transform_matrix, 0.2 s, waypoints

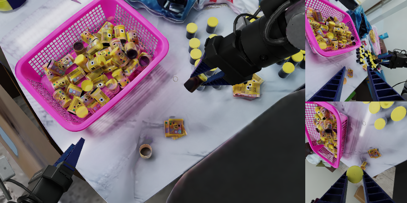R 320 -225 192, 36 43 -83, -77 -36 -53, 30. L 356 80 209, 50 -82 -30, -28 -48 83, 48. Camera 143 43 899, 26 -20 -94, -61 -79 0
right matrix: 0.523 -0.771 0.362 0.320 -0.828 -0.359 0.432 -0.225 -0.203 -0.526 -0.826 0.192; gripper: 0.030
left matrix: 0.822 -0.282 0.495 0.356 0.327 -0.478 -0.815 0.080 0.467 0.832 -0.300 0.209; gripper: 0.048

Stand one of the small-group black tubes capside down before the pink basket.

right matrix: 0.446 -0.816 0.368 0.321 -0.808 -0.191 0.557 -0.172 -0.384 -0.546 -0.745 0.203; gripper: 0.019
left matrix: 0.865 -0.250 0.436 0.349 0.354 -0.313 -0.882 0.047 0.356 0.916 -0.182 0.210; gripper: 0.047
